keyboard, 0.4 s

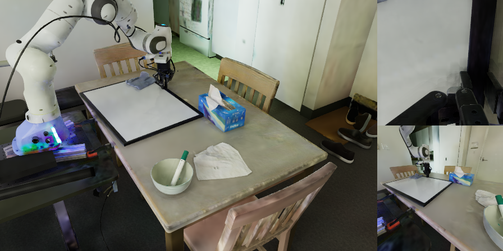R -140 796 1618, -3 100 0, 81 2 58, 20. Camera 822, 0 55 84, 100 0 0

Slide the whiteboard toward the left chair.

> w1 z23
